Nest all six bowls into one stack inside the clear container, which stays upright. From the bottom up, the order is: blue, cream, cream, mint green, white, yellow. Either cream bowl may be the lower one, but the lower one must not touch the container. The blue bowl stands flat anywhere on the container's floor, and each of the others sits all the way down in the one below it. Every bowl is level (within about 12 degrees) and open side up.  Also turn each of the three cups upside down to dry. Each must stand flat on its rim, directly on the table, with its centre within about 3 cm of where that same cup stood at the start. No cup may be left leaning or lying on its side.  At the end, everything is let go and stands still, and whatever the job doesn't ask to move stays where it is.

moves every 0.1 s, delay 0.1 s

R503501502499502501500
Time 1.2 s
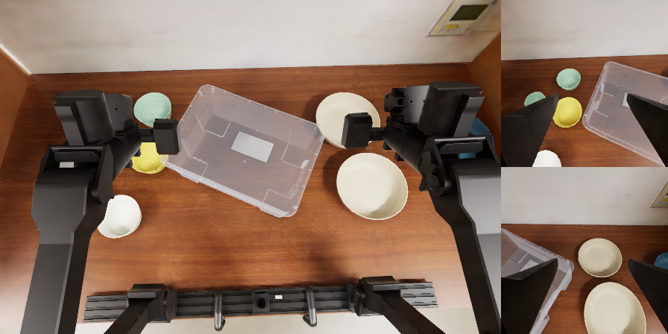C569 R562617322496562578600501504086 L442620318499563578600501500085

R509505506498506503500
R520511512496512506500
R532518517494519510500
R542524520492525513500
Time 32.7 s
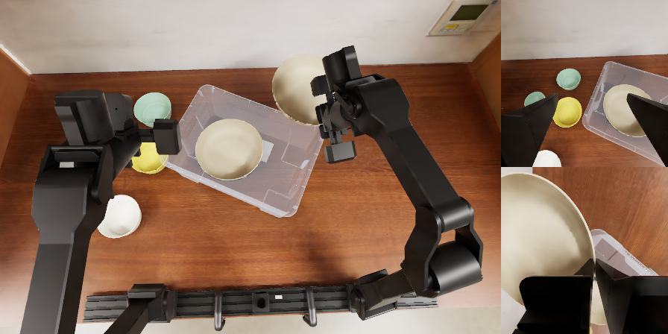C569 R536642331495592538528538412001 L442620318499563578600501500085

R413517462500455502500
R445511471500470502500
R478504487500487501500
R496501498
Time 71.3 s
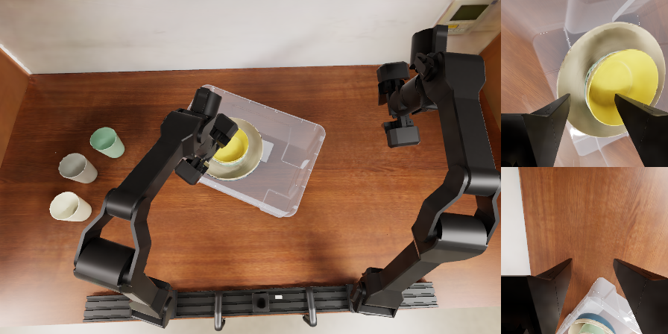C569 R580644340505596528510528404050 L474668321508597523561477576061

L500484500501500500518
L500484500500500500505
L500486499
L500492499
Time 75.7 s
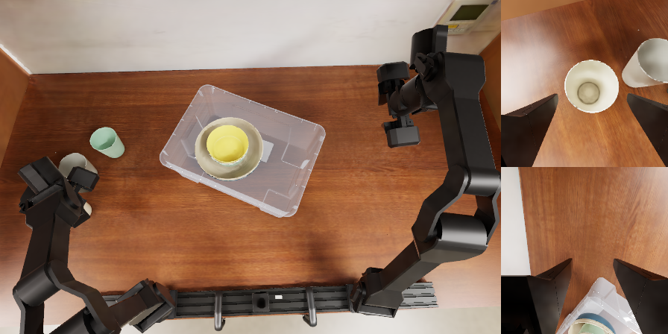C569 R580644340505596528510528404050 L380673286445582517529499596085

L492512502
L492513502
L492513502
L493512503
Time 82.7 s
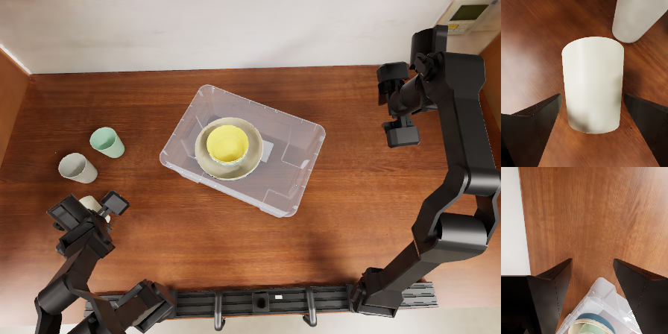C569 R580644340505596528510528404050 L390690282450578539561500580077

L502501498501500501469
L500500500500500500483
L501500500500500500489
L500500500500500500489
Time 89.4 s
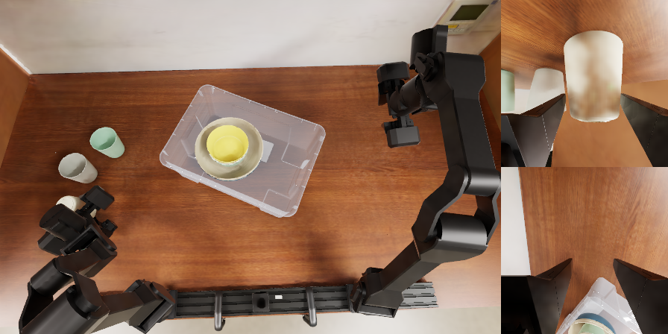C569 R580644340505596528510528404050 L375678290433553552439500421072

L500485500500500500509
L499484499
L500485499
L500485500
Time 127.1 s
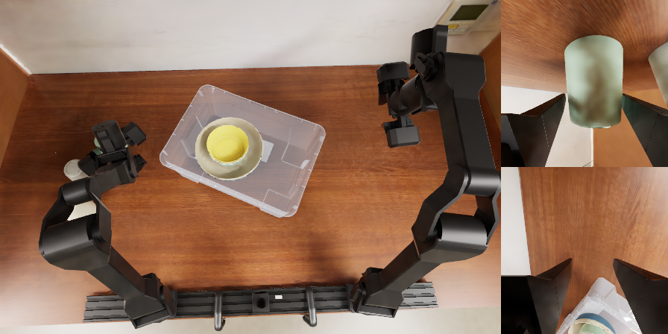C569 R580644340505596528510528404050 L390680340442558557430500429067

L500488499500500500520
L500484500500500500510
L500483501
L500484500
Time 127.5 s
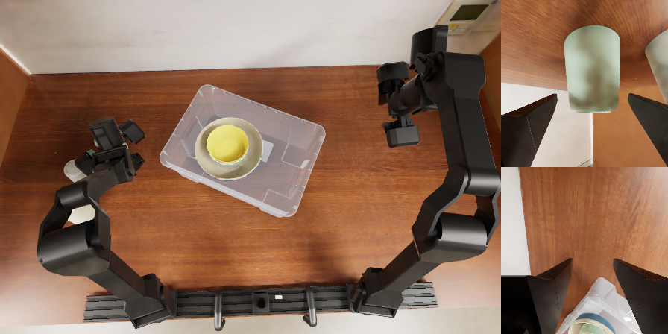C569 R580644340505596528510528404050 L390676340442558557430500428087

L500484500
L501484501
L500483500
L500484500
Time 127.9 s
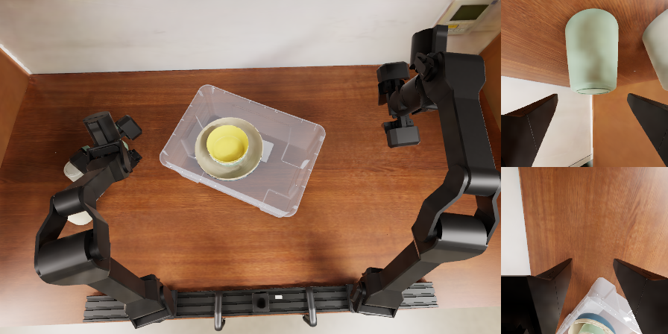C569 R580644340505596528510528404050 L390670340442558557430500428086

L499484500
L500484500
L500485500
L500490500
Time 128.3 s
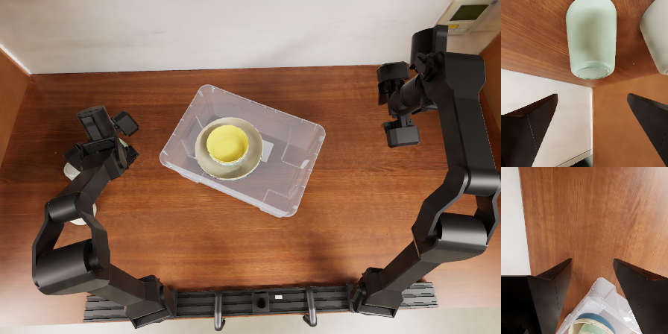C569 R580644340505596528510528404050 L390664340442558557430500428086

L500496500
hold
hold
hold
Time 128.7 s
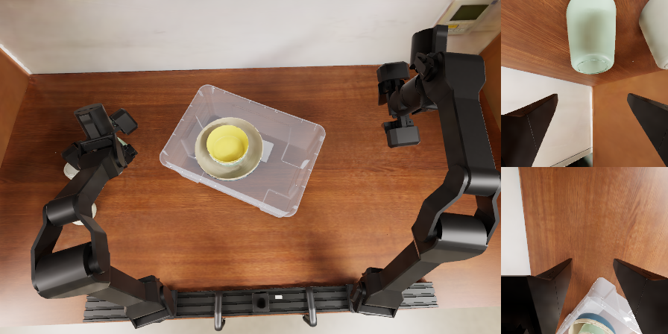C569 R580644340505596528510528404050 L390663340442558557430500428086

hold
hold
hold
hold
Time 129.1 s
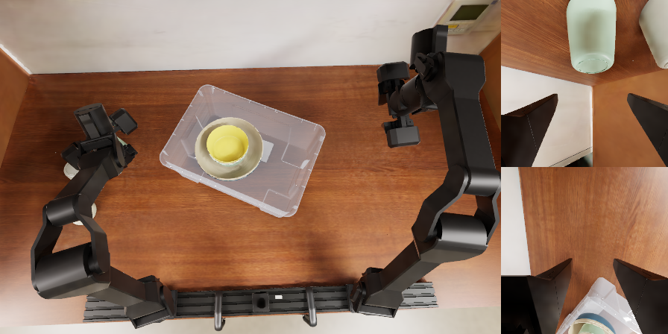C569 R580644340505596528510528404050 L390663340442558557430500428086

hold
hold
hold
hold
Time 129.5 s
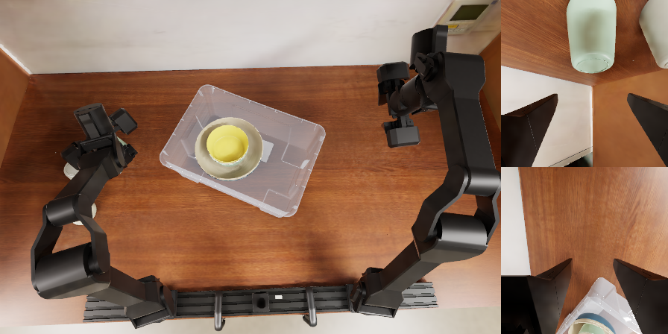C569 R580644340505596528510528404050 L390663340442558557430500428086

hold
hold
hold
hold
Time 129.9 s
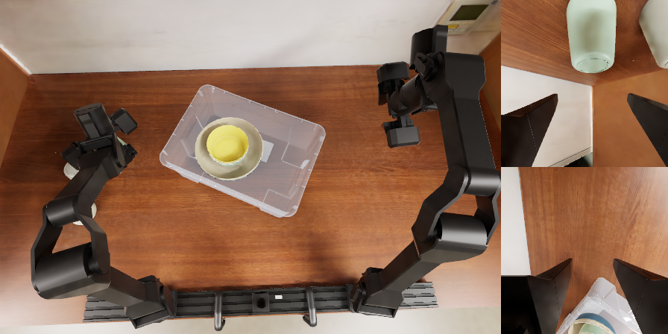C569 R580644340505596528510528404050 L390663340442558557430500428086

done
